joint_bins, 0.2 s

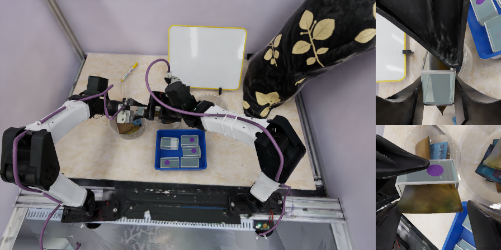R joints 45 96 67 -5 -4 42, 315 56 167, 53 63 -56, 27 -76 -60, 86. L joints -10 93 61 -28 66 97, 338 101 160, 4 -94 -35, -78 19 -59, 34. Camera -123 -47 864, 49 -2 -87, -5 -100 0

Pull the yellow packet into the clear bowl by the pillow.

128 128 128 129 128 128 254 128 128 128 128 128 128 68
